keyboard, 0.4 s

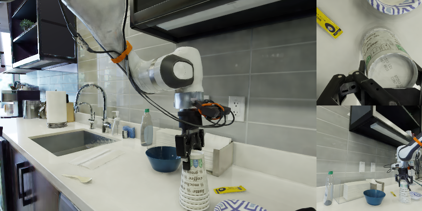R 106 224 525, 7 99 -8, -60 -3 -80, 66. Camera 341, 0 9 100, 100 -1 0

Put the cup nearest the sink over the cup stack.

> a34 f1 w26 k7 l9 x1
